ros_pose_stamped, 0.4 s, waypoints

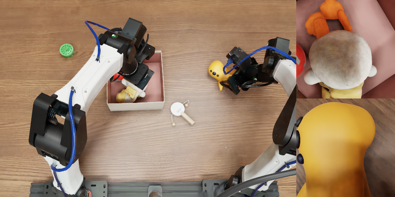R 392 -275 45, 29 43 -85, 75 -66 -8, 86. L 361 63 110, 8 -16 -98, -57 -82 9, 84. Camera 29 33 895, 31 -1 -95, -1 -100 1
right_pose: {position: {x: 0.3921, y: -0.2748, z: 0.0451}, orientation: {x: -0.882, y: -0.387, z: -0.228, w: 0.145}}
right_gripper: {position: 0.0861}
left_pose: {position: {x: 0.3607, y: 0.0633, z: 0.1100}, orientation: {x: 0.952, y: -0.292, z: 0.064, w: 0.067}}
left_gripper: {position: 0.0836}

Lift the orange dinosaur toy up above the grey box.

right_pose: {position: {x: 0.3838, y: -0.2730, z: 0.0301}, orientation: {x: -0.893, y: -0.370, z: -0.211, w: 0.148}}
right_gripper: {position: 0.0856}
left_pose: {position: {x: 0.3474, y: 0.0597, z: 0.1799}, orientation: {x: 0.957, y: -0.166, z: 0.082, w: 0.222}}
left_gripper: {position: 0.0843}
